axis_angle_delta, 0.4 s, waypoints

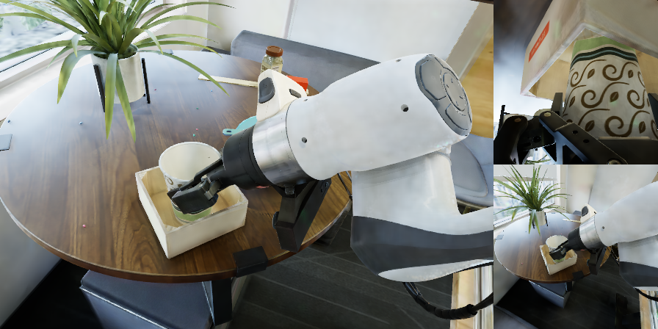R 634 254 77, 71 2 -70, -4 100 0, 82. Camera 422 517 419, 32 -67 -67, -85 -51 11

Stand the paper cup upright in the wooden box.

position: 0.0 0.0 0.1; rotation: 0.14 0.99 -0.06 0.7; gripper: 8.8
